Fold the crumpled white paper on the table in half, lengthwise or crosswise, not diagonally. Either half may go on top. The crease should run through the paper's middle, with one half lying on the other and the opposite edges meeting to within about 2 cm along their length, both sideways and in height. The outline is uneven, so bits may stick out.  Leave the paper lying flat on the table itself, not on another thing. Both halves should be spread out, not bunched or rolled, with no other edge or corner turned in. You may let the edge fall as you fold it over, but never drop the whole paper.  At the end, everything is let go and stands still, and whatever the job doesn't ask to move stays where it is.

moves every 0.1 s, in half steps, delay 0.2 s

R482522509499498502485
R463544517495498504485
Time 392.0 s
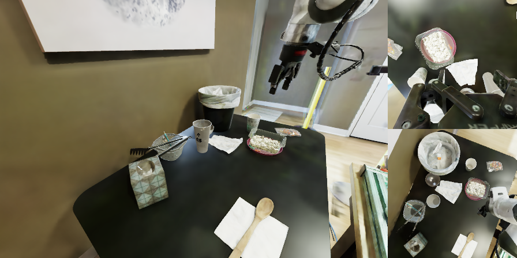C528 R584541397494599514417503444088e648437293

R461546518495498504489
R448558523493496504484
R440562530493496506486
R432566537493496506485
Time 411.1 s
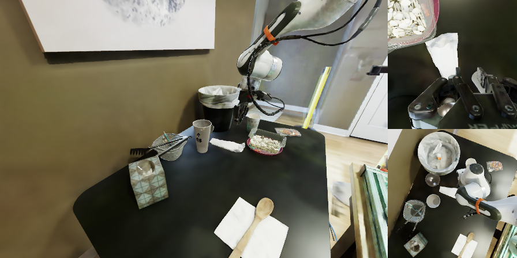C528 R555587424474595483434470431036e616457349

hold
hold
hold
hold
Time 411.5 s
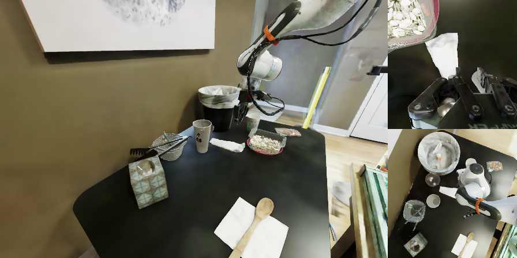C528 R555587424474595483434470431036e616457349

done
